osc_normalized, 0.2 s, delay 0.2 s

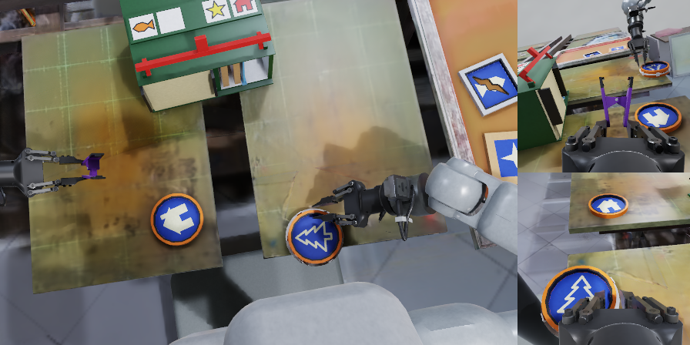R 277 -148 41, 10 70 -71, 99 -13 0, 24. L 426 291 129, -2 -93 -38, -98 9 -17, 30. Camera 112 5 1153, 24 -4 -97, -18 -98 0

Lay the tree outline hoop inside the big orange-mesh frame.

[0.002, 0.005, -0.021, 0.000, 0.000, 0.000, 0.47, 0.000, 0.000, 0.000, 0.000, 0.000, 0.000, 1.00]
